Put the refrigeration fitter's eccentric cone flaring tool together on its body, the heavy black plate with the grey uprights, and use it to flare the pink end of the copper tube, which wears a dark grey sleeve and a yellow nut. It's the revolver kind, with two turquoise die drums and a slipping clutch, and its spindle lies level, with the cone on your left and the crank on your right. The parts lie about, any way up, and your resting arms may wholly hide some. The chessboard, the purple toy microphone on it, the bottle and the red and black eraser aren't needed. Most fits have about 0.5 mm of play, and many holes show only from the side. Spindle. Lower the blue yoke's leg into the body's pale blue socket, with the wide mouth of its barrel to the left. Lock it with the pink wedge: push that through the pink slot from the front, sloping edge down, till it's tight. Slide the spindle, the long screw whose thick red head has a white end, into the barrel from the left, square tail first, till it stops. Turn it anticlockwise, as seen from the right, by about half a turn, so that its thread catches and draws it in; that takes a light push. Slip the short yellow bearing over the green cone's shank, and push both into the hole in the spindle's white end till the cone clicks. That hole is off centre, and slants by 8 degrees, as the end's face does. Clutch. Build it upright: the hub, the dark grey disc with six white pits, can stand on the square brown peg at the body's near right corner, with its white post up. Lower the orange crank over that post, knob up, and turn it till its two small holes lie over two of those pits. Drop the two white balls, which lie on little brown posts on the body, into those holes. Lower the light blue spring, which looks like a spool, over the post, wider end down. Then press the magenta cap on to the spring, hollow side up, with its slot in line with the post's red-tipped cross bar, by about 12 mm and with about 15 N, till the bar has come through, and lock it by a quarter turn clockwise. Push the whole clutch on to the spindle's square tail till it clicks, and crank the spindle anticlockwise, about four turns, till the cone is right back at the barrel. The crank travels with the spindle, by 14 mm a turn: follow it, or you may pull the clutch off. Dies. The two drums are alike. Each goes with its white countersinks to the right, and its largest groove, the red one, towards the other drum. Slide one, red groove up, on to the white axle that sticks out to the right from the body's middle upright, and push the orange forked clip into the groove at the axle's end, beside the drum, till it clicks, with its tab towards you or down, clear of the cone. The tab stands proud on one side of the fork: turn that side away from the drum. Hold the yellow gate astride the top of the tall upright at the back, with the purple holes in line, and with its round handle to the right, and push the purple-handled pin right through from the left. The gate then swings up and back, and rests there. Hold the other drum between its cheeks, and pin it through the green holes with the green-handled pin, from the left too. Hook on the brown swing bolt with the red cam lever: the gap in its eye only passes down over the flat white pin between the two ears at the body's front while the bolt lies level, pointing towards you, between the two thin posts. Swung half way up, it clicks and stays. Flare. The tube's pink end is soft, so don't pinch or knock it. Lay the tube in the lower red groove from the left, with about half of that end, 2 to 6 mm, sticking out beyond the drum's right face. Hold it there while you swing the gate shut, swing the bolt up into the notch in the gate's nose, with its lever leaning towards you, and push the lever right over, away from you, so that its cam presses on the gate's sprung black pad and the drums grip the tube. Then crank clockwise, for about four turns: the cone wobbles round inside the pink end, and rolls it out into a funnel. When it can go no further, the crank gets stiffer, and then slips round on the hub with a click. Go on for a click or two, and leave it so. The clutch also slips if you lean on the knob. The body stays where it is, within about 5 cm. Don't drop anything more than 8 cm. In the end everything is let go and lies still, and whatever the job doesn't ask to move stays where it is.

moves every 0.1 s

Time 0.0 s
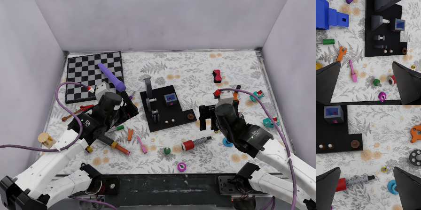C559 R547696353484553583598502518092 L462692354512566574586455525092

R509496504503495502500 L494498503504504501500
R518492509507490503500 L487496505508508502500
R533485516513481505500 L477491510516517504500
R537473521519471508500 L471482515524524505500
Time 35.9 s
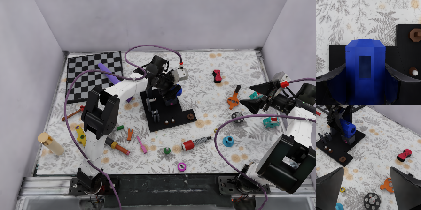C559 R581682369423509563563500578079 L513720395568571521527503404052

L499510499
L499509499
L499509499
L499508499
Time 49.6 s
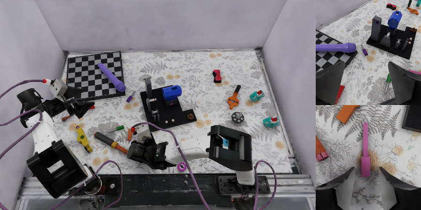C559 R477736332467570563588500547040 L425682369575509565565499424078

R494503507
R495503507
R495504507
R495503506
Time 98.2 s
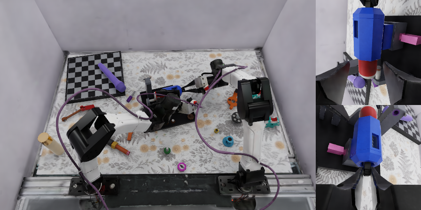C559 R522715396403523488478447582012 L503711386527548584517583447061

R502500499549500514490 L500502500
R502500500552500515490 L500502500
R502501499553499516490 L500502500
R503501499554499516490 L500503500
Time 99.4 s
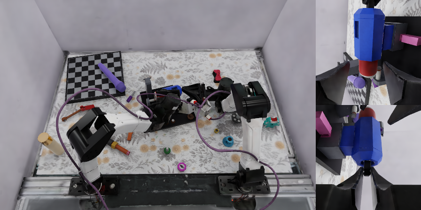C559 R523716397400501498499400504018 L503711386527547584518583447061

R501500497505503501511 L500503499
R497502495503502501500 L500503500
R493504492 L500502500
R492504492
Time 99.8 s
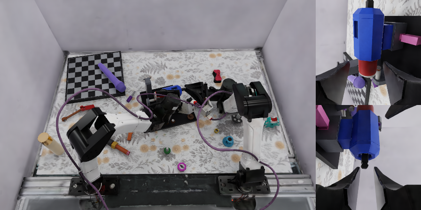C559 R525715397400500502500400502024 L503711386527548584517583447061

R494503494
R494502495495499499500
R494500496488498497500
R495497498474498493500
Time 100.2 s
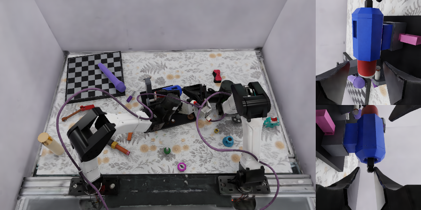C559 R524718396400502501499400508024 L503712386527548584517583447061

R496491499465498490500
R496490500455498488500
R496493500447498486500
R496494496439498484500
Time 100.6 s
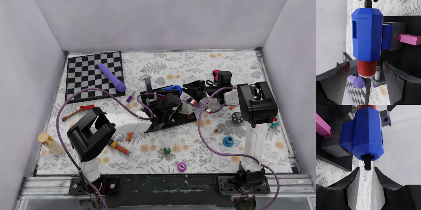C559 R523718399400509501492407535024 L503712386527548584517583447061

R497492491432498483500
R497487487426498482500
R497485484421498481500
R498488480416498480500
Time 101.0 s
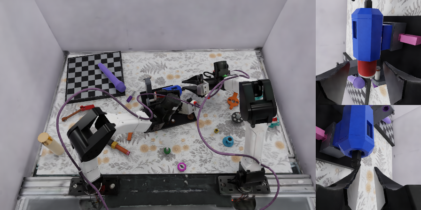C559 R522715404402519497484424563024 L503712386527548584517583447061

R499495475411498480500
R500497471415498481500
R500493468421498483500
R500487467435498487500
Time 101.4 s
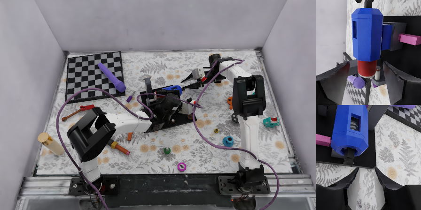C559 R522718406404526489478456587024 L503712386527548584517583447061

R501484467448499490500
R501483467460499494500
R501484470472499497500
R500485477483500499500
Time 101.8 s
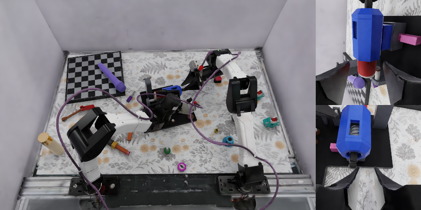C559 R522718403407530479475489596023 L503712386527548584517583447061

R499484479486500501500
R498484480487500502500
R498483480487500502500
R497484482488500502500
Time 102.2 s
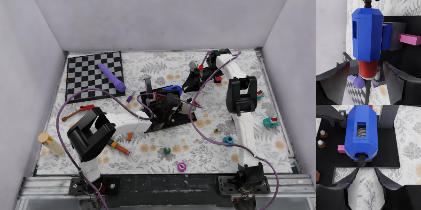C559 R523718399407529476474498597023 L503712386527548584517583447061

R496485490494501503500
R497487496497501503500
R499489499499501503500
R500490500
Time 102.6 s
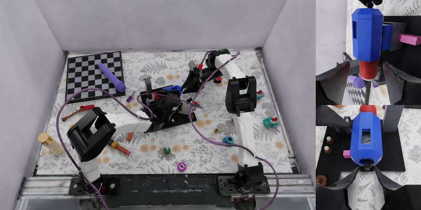C559 R522717397407527475474501597023 L503712386527548584517583447061

R501492500
R502493500
R502494500
R502495500
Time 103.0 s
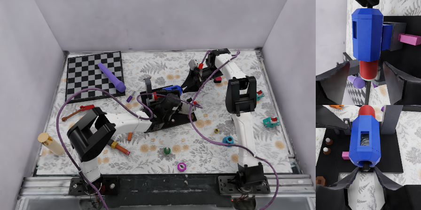C559 R521715398407526476475499597023 L503712386527548584517583447061

R502496498
R502498497
R501498496
R501498496
R501498496
R501498496
R501498495497500499500
R501499495497500499500
R501499495497500499500
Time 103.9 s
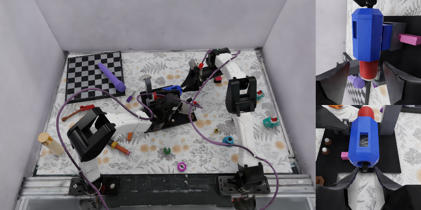C559 R521715398406526476474498597023 L503712386527548584517583447061

R501500495497500499500
R501501495496500499500
R501503495496500499500
R501503495496500499500
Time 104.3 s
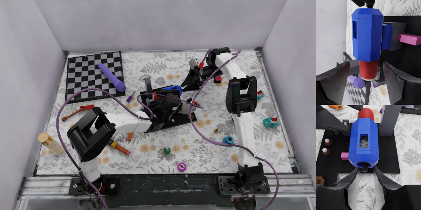C559 R521714398406526476474497597023 L503712386527548584517583447061

R501503495496500499477
R501503496496500499477
R501502497497500499486
R501502498498500499489
